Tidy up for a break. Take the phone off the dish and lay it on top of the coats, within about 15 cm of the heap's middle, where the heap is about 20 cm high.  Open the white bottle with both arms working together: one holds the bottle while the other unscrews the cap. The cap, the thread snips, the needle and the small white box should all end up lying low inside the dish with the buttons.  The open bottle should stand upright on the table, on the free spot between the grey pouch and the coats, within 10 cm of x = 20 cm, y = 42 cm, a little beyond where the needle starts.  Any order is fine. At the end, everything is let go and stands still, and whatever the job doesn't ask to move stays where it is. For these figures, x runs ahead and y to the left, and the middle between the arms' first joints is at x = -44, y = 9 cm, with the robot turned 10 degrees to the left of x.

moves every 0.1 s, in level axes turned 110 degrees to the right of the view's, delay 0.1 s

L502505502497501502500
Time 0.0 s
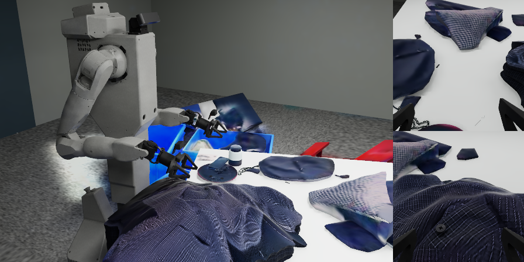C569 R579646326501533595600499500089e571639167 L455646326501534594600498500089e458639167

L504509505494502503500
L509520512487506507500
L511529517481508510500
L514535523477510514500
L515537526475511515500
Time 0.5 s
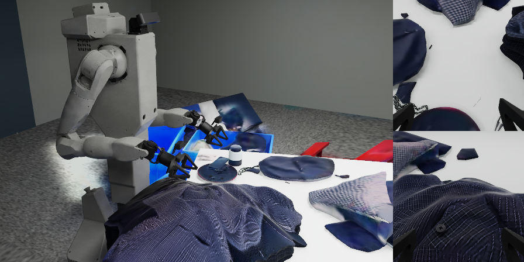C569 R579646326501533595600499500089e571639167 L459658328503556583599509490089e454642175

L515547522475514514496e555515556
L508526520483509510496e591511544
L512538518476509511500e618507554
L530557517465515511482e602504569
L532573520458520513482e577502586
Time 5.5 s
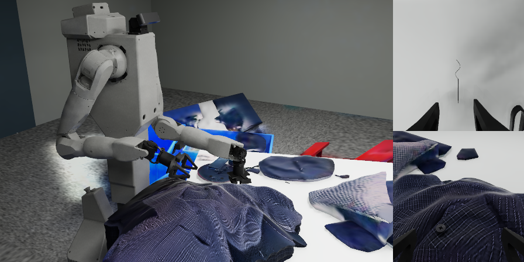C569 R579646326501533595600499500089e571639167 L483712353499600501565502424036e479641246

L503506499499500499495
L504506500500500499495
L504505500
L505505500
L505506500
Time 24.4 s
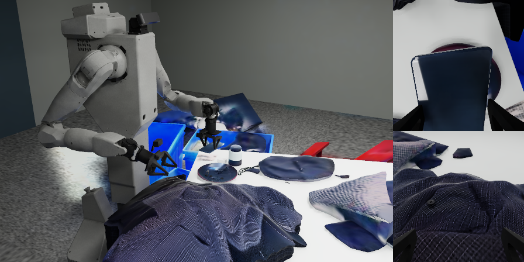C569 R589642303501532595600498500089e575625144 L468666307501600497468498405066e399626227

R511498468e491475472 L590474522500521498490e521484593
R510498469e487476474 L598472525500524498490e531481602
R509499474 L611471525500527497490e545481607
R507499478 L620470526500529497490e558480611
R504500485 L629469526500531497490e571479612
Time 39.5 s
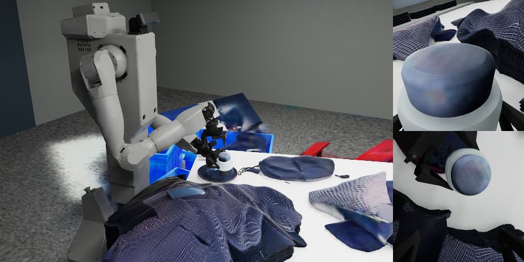C569 R480657325476596512477482596083e573640251 L468684331548515586584520450083e430640182

R466509517497493494500e473482535 L499498501
R485500510499497498500e488491517
R498496505
R503503501
R502504500
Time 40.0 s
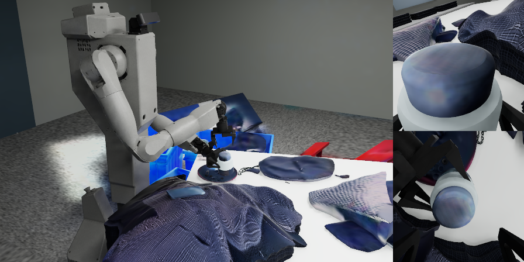C569 R471657330480598509470486594083e564634262 L468684332548514587584520450083e430640182

R501503499
R501502499
hold
hold
hold
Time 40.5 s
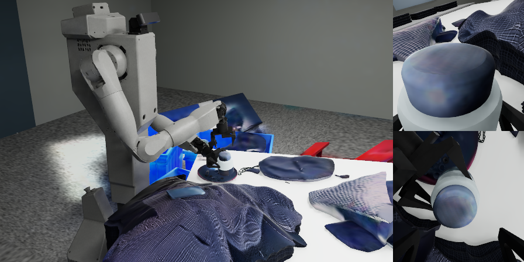C569 R471658329480598508470486594083e564635262 L468684332548514587584520450083e430640182

hold
R500504500
R499508500
R499516498
R498522497e503502497
R498523497e503502497
R499520499
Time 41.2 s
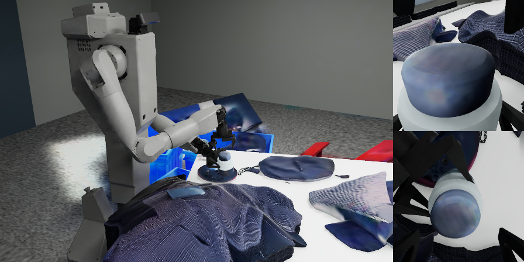C569 R470666328480598508469486594083e565636260 L468684332548514587584520450083e430640182

R500516503
R498514501
R497511499
R496507499
R497502499500500500470
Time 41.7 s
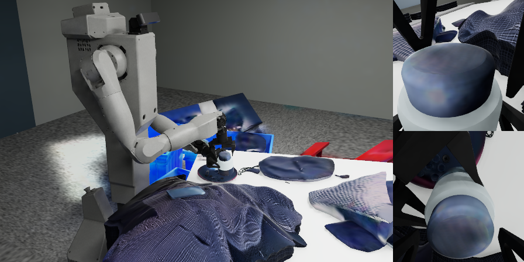C569 R470672329481598508470486594083e565636259 L468684332548514587584520450083e430640182

R498500499500500500470e502498504
R499499500500501500484e502498504
R498499500500500500487
R498499499500500500487
R499499499500500500487
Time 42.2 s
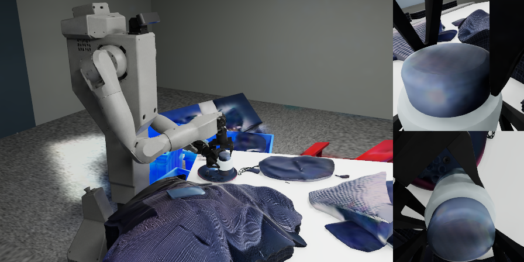C569 R470673329481598508470486594067e565636259 L468684331548514587584520450083e430640182

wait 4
R499500499501494500490
R499500500502489499490
R500501499504476498490
R500500498506465498490
R500500498507460497490e522484527
R501499500508459497490e522480530
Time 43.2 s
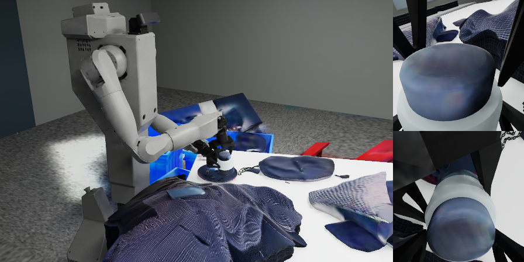C569 R469673329480598509437480575067e569633265 L467684332547514587585520451083e430640182

R502498502508458497490
R502497502508458497490
R502497502508459497490
R502498502508459497490
R501497502508460497490
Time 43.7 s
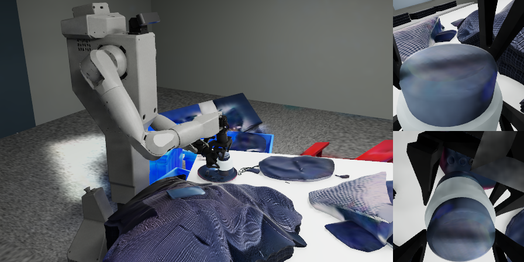C569 R469673329480598508402480500067e578623278 L468684331548514586584520450083e430640182

R502497502508460497490
R502496502508462497490
R502494502508463497490
R501492501507467498490e511462532
R503492501506470498490e511447542
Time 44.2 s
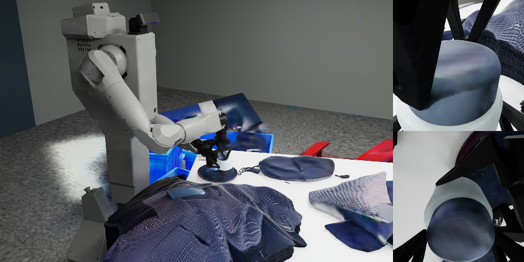C569 R469671329480598508419488443067e582613288 L468684331548514587584520450083e430640182

R504489501505477498490e510447539
R505485502504482498490e508452533
R504484502502489498490e505460526
R504486503501495499490e503470518 L499502500
R502492503 L498503500
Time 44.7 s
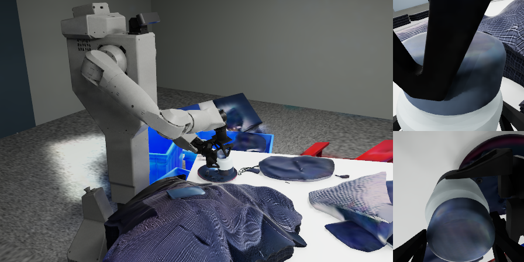C569 R470668328480598507436492424067e585597300 L469683332549513586584520450083e430640182

R502497501 L498503499
R502500500 L500504498
R502501500 L500504498
R502501500 L500503498
R502500501
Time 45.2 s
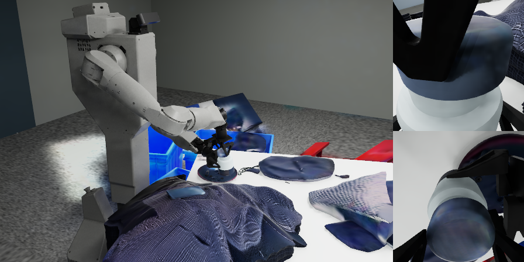C569 R470667328480598507436493423067e585593302 L467684332548514587584520450083e430640182

L502500499
L502500499
L502499499
L502499500
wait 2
R501496500 L500503501
R502493499 L497507503
R504485497 L494515511500499500490
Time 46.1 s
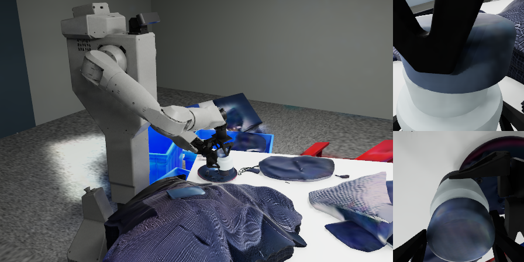C569 R471667328480598507437493423067e586592302 L468684332548514587584520450083e431641184

R505478494500502500490e509479509 L491521517499498499490
R508474490499504501490e514477509 L491519530499493496490
R511469491501506501490 L493514540500490493490
R513474488500507501490 L497508551500486491490
R513482483499507501490 L499505556499484490490
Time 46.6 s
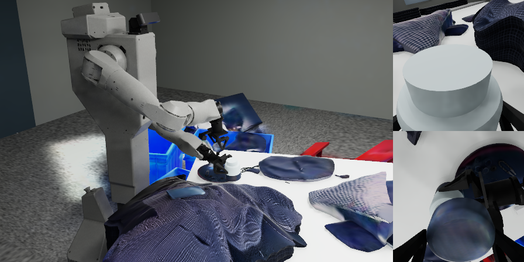C569 R475656323481598507432492427067e591587304 L463693344540513591590515459083e436644193

R509488487499505501490 L499503557499485490490
R505492491499503501490 L501504554500487491490
R502496497 L502508546500491494490
Re502506497 L503510539500494496490
Re501507496 L506512530
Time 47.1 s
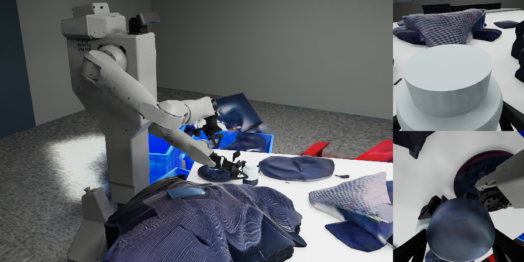C569 R478652318481598508427491432067e596585303 L462697370519509598598501480083e451648215

L505514525
R501503498 L504512517
L504510512
L504506505
L504506502
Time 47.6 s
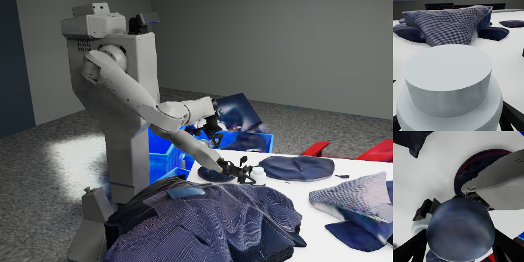C569 R478652318480598507427490432067e596587303 L462702377518509598598501482083e454647226

L503505500
L503505499
L503505499
L503505499
L503505499
L503505499
L503504499
L503504498
L502504498
L502503498
L502502498
L502502499
L501502499
hold
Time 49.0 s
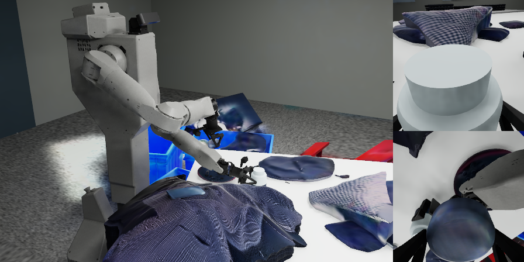C569 R478652318480598507427490432067e596587303 L463702378518508598598501482083e455647227

hold
hold
hold
L500500500500500500514
L499500500500500500508
L499500500500500500506
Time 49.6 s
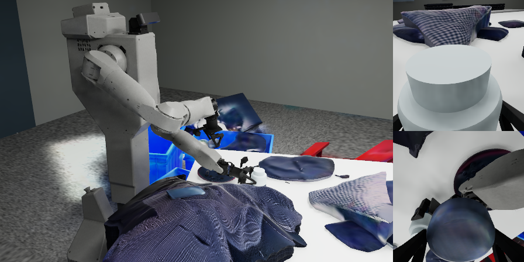C569 R478652318480598507427490432067e596587303 L463702378519509598598501481089e455647227

L498500500
L497500500
L497500500
L498500500
L497500499
L496499495
L496499491
L494498482
L492498474
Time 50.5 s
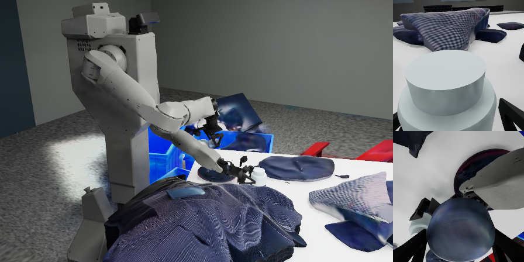C569 R478652318480598507427490432067e596587303 L464700376519508598598501481089e454647223

L487496467497500501500
L484494463495501501500
L474488461492503503500
L466486461488505504500
L455483461485505505500
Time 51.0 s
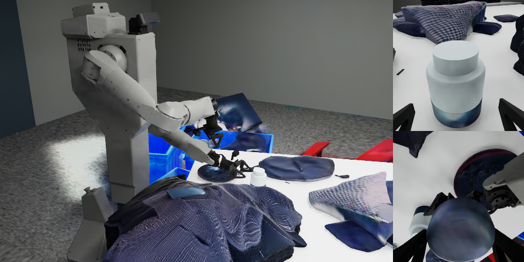C569 R478652318480598507427490432067e596587303 L456696359523520595597500477089e445647205

L450483461483505506500
R497504500 L452487460483504506500
R493507500 L454492458483503505500
R486518499499500498490 L457500455484500504490
R478526498 L459506452485497504490
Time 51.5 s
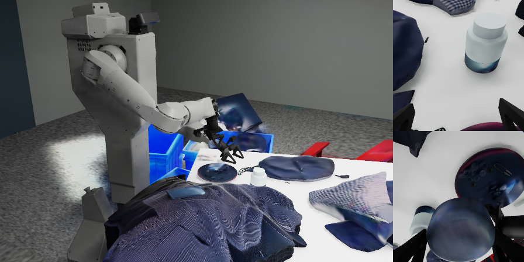C569 R477654319481598507427491433067e594588302 L434690342524546585596500473087e427641189

R470534497498500497490e463523496 L460508451485496503488
R467540495497500497490 L461509451485496503494
R465543495497499497490 L461508452486495504490
R464542495497499497490 L459507453486495504494
R464540498498500497490 L461508454486496503491
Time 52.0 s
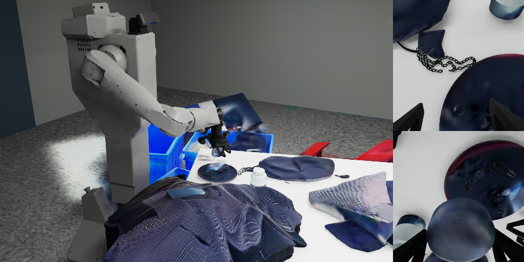C569 R464671320486599505426492433067e577597300 L414694318514568572598499481068e417632174

R464539500499500498490 L462509456487496503494
R466538503499499498490e454520484 L466512464490497503494
R468538505e454519481 L471515471492498502500
R470538507 L480517481495499500500
R471536509 L483518488
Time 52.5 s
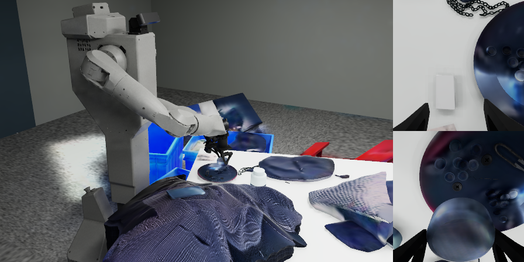C569 R448693323489599503426493433067e554606293 L396701299507581558599501487058e411625165

R475533511 L488511496
R477530510 L493507498
R484526505e465511478 L497502501
R489523501e472513477 L498500502
R493521493 L499499502
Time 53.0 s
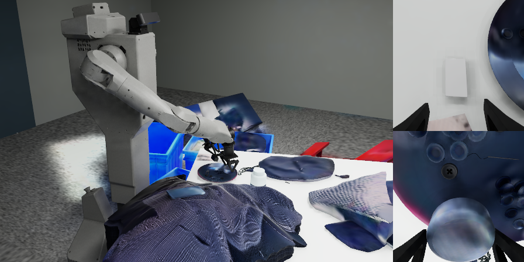C569 R438706329488599504427494432067e537609286 L393705298507581558599500488058e410624165

R500517495 L499499502
R500508500
R499503501e495505492
R498500502e497505494
R498501497
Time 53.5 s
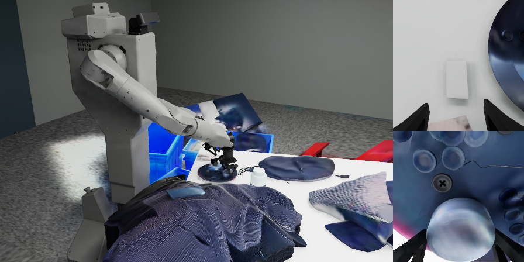C569 R439711329489599504426494433067e533612281 L392705298507581558599501487058e410624166

R500503495
R499501497
hold
hold
hold
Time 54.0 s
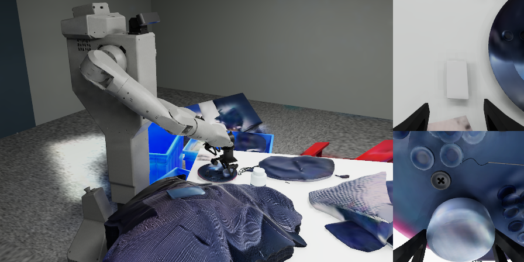C569 R439711328489599503426494433067e532612281 L392704298507581558599501487058e410625166

R499500500499500500514 L500503502
R499500500499500500514 L501506504
R499499500500500500511 L502512509501498500500
L503517514
R501498501 L503519515
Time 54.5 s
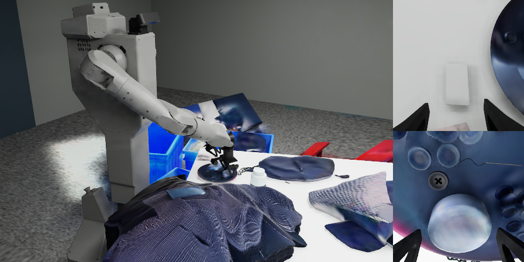C569 R438711328489599502427494432079e532612281 L392708301506580559599501489058e411626169

R501496501 L504518514501498500500
R502491500 L500513511
R505487500e513503503 L501511508
R510481501 L502507505
R515478502 L501505503
